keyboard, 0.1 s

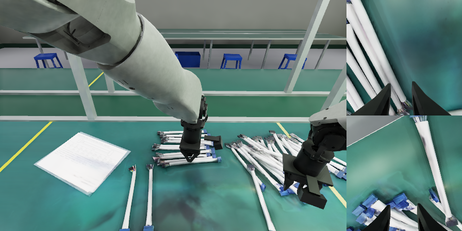R 342 440 299, 0 100 1, -90 0 44, 31. L 62 468 446, 0 100 1, -21 1 -98, 25. Base. Camera 532, 0 54 84, 100 0 0

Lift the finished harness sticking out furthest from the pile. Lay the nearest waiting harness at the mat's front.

R> a8 f3 s3 q2 x2 L> d5 w4 q1
